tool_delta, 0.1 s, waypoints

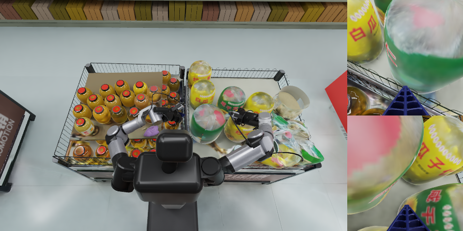R 423 1159 665, -55 61 56, 27 -51 82, 0. L 80 1128 637, 73 58 35, 43 0 -90, 0. Camera 1480, 0 87 49, 100 0 0

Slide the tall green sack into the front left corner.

R498499504500500500500 L496499509499496499500
